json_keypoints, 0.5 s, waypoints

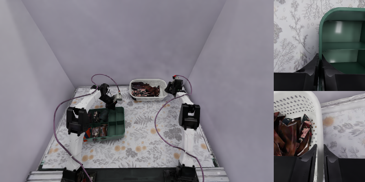R 657 -333 70, 84 14 -53, -5 -94 -34, 11. L 453 135 69, -3 -59 -81, -99 -9 10, 2. Camera -59 -36 854, 67 -2 -74, -2 -100 0
{"right": {"points": [556.5, -350.6, 133.2, 657.8, -318.9, 75.2, 656.3, -347.6, 64.9]}, "left": {"points": [456.7, 206.1, 165.4, 442.0, 134.1, 69.8, 464.3, 136.1, 67.5]}}

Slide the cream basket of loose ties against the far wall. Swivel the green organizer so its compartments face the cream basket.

{"right": {"points": [557.0, -349.4, 133.5, 658.2, -321.6, 74.0, 656.8, -343.6, 66.0]}, "left": {"points": [448.4, 192.0, 165.0, 427.3, 117.5, 72.7, 447.1, 117.8, 70.1]}}
